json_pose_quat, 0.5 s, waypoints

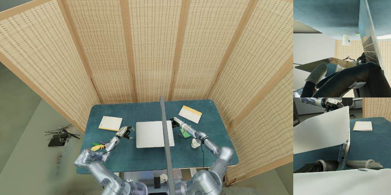R 505 -134 150, -12 95 -30, 99 9 -11, 12, tips -8 99 107, -29 115 142, -33 74 91, -46 78 77, -59 77 63. L 425 180 157, -16 -93 -32, 99 -15 -4, 55, tips 7 97 116, 21 143 134, 34 86 85, 42 90 62, 55 91 47. Camera -80 52 1272, 63 0 -78, -3 -100 -2
{"right": {"position": [0.505, -0.134, 0.150], "rotation": [0.465, -0.568, -0.573, -0.364], "gripper": 0.012, "thumb": [-0.008, 0.099, 0.107], "index": [-0.029, 0.115, 0.142], "middle": [-0.033, 0.074, 0.091], "ring": [-0.046, 0.078, 0.077], "little": [-0.059, 0.077, 0.063]}, "left": {"position": [0.425, 0.180, 0.157], "rotation": [0.368, 0.609, 0.536, -0.454], "gripper": 0.055, "thumb": [0.007, 0.097, 0.116], "index": [0.021, 0.143, 0.134], "middle": [0.034, 0.086, 0.085], "ring": [0.042, 0.090, 0.062], "little": [0.055, 0.091, 0.047]}}

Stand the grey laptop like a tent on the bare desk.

{"right": {"position": [0.503, -0.136, 0.145], "rotation": [0.462, -0.573, -0.574, -0.358], "gripper": 0.000, "thumb": [-0.008, 0.098, 0.108], "index": [-0.029, 0.114, 0.142]}, "left": {"position": [0.499, 0.173, 0.141], "rotation": [0.370, 0.568, 0.551, -0.487], "gripper": 0.046, "thumb": [0.007, 0.098, 0.115], "index": [0.022, 0.140, 0.133]}}
